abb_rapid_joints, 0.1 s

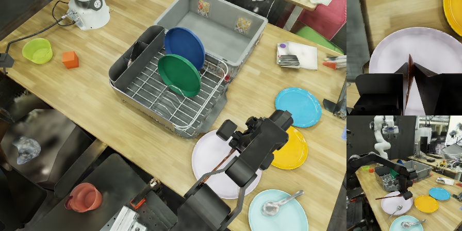R joints -13 133 99 -52 -14 -8, 449 -62 59, 12 22 -97, -6 -97 -23, 7. Camera 152 -9 799, 34 24 -91, 55 -84 -1
MoveAbsJ [-13.1,132.8,99.1,-52.4,-13.8,-8.1], vmax, fine, tool0;
g_MoveTo 7.0;

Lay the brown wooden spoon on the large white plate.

MoveAbsJ [-13.1,133.0,99.0,-52.2,-13.8,-8.3], vmax, fine, tool0;
g_MoveTo 0.0;
